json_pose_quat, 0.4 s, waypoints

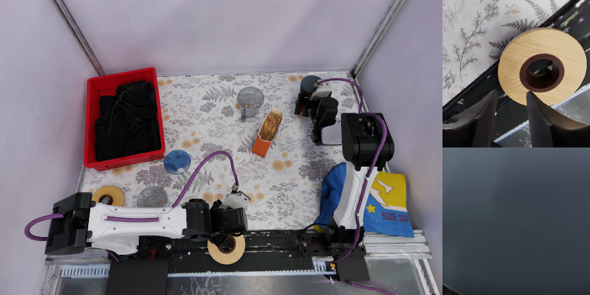R 553 -311 56, 97 6 -22, 6 -100 1, 70. L 38 57 83, 25 -22 -94, -67 -74 0, 34. Camera -110 27 892, 48 1 -88, -1 -100 -2
{"right": {"position": [0.553, -0.311, 0.056], "rotation": [0.016, -0.779, -0.025, -0.626], "gripper": 0.070}, "left": {"position": [0.038, 0.057, 0.083], "rotation": [0.060, 0.920, -0.354, 0.159], "gripper": 0.034}}

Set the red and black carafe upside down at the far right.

{"right": {"position": [0.553, -0.311, 0.046], "rotation": [0.019, -0.780, -0.025, -0.626], "gripper": 0.030}, "left": {"position": [0.038, 0.057, 0.059], "rotation": [0.058, 0.921, -0.350, 0.159], "gripper": 0.067}}
